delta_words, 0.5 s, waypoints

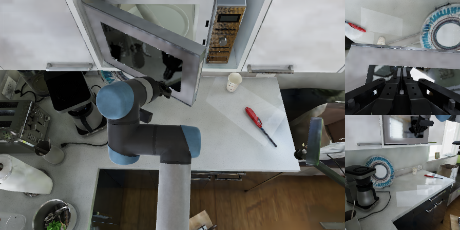R -39 608 425, 30 71 64, -91 0 42, 1. Camera 1220, 0 89 46, 100 0 0

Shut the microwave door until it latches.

R right 20 away 29 ccw 3 close 1
